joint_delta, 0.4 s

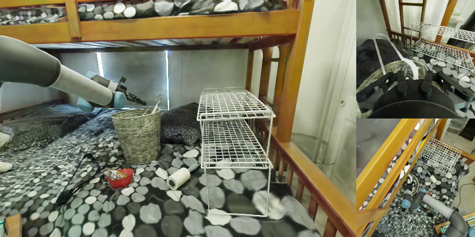R joints -144 -48 75 -161 -138 32, 695 439 317, 81 -33 -48, -33 -94 9, 49. Camera 244 -464 541, 58 76 -31, 79 -61 -2

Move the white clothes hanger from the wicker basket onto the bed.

R489537509455504498499
